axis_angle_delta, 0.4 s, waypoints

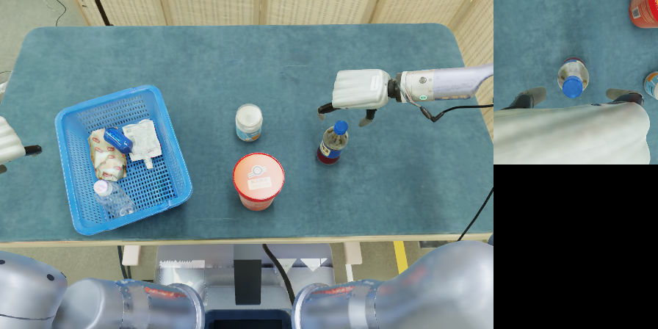R 414 -216 184, -8 2 -100, 17 99 0, 76, tips -4 85 131, -13 148 143, -21 84 90, -36 87 74, -51 84 64. L 297 469 205, 7 5 -100, 53 -85 0, 50, tips 11 89 125, 30 132 147, 29 83 90, 42 89 75, 56 85 62. Camera -17 8 841, 43 -1 -90, 0 -100 1

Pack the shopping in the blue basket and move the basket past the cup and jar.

right position: 0.0 0.0 -3.5; rotation: -0.92 0.28 -0.28 0.1; gripper: 7.5; thumb: 0.0 0.0 0.0; index: 0.0 0.0 0.0
left position: 0.0 0.0 0.0; gripper: 5.8; thumb: 0.0 0.0 0.0; index: 0.0 0.0 0.0
